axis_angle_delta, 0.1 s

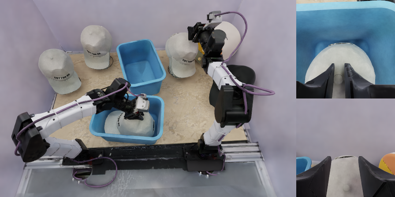R 537 -275 357, 97 21 15, 22 -97 -13, 46. L 145 -3 174, -15 -78 -60, -98 19 -1, 16. Camera -171 -28 893, 50 -1 -87, -4 -100 -1

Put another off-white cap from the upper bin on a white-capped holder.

right rotation: -0.21 -0.24 -0.95 0.1; gripper: 4.6
left position: 0.4 -1.0 3.3; rotation: 0.35 0.00 0.94 0.5; gripper: 0.1
